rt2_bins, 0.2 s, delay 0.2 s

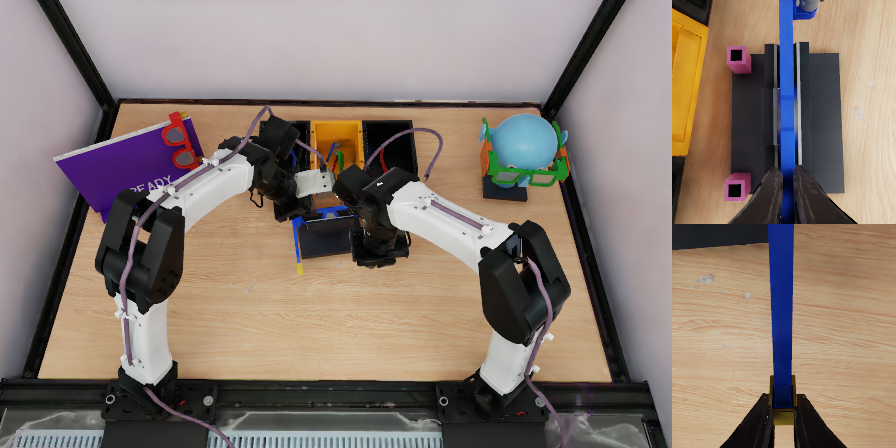R 247 -92 100, -1 0 -100, 10 -99 0, 11. L 360 34 109, 7 -51 -86, -99 -14 1, 7. Camera -164 -6 964, 50 -1 -87, 0 -100 1

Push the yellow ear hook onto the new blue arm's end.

0 128 127 126 128 129 130 255 128 128 128 128 128 128 251
